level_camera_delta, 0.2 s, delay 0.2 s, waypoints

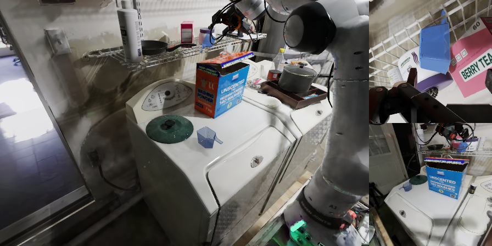R 180 149 1100, -49 62 61, -87 -38 -31, 79. Camera 562, 1 58 81, 100 -1 0

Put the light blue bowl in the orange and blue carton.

R499495505501501502499
